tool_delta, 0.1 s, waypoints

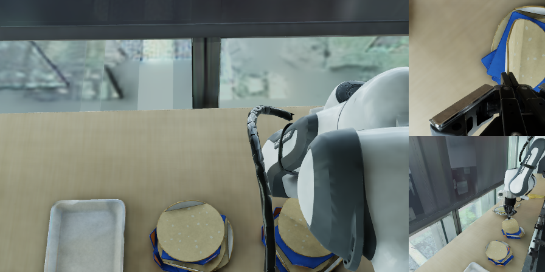R 222 1115 560, 0 100 0, -59 0 -81, 3. Camera 1211, 0 85 53, 100 0 0

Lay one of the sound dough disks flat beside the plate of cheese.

R503506487499500500499
